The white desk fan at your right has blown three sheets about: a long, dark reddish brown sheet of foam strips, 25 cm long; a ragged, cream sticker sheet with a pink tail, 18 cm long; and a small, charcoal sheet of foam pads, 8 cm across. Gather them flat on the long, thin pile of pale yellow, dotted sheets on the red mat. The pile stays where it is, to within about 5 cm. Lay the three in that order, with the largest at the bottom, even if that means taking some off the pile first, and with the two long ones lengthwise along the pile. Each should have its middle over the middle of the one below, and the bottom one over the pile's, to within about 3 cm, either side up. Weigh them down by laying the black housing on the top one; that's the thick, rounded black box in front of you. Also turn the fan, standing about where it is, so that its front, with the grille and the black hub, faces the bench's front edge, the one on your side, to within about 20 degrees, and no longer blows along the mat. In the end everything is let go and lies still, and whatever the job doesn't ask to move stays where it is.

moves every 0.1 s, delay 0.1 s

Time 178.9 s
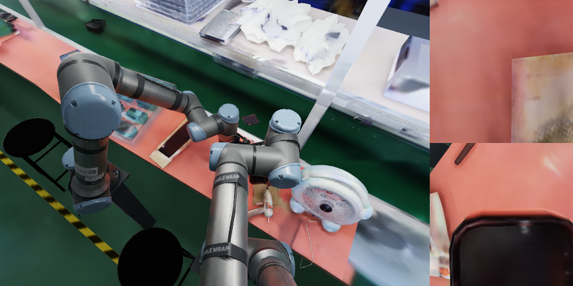C557 R543694340500600500488500599070 L510736383500600499440499420027

L501496500
L501496500
L501497500500500499472
L501498500500500500472
L501499500500500500472
hold
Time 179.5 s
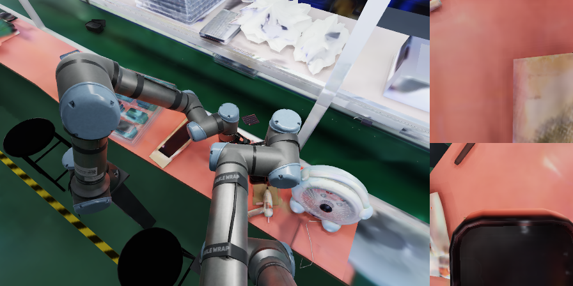C557 R543694340500600500488500599070 L510735383500600500440500420021

L500500500500500500486
L500501500500500500491
L500501500500500500491
L500501500500500500491
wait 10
L498486500
L497473501
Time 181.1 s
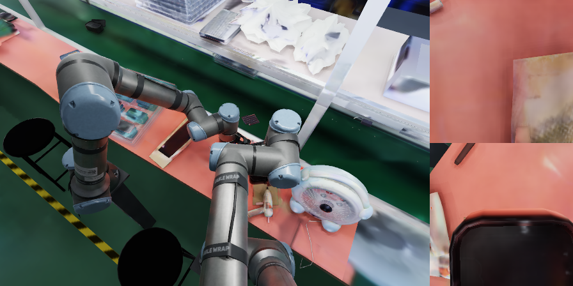C557 R543694340500600500488500599070 L511735383500600500440500420009

L494459503
L493449505
L487442508
L482439510
L475436513
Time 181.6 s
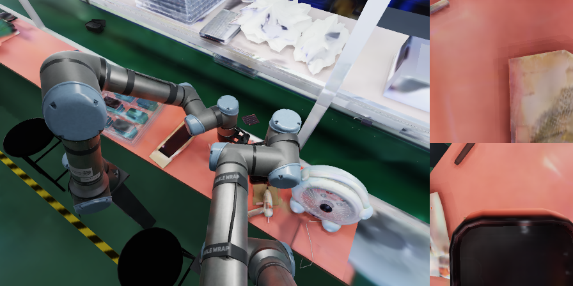C557 R543694340500600500488500599070 L508724384500600499440499420009

L470434516
L476449513
L483464510
L490478506
L495488503
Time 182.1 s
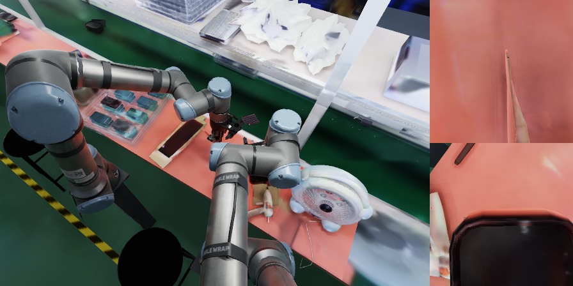C557 R543694340500600500488500599070 L501708387500600499440499420009

L498493502
L500496501
L501498501
hold
hold
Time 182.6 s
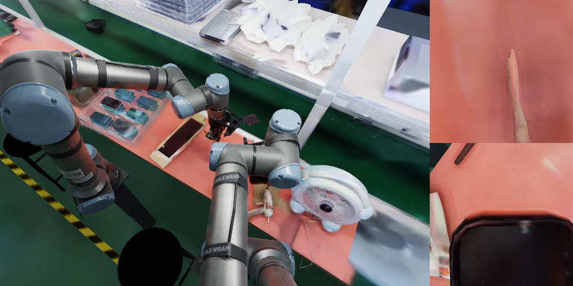C557 R543694340500600500488500599070 L500706388500600500440500420009

hold
L501502500
L501502500
L500502499
hold
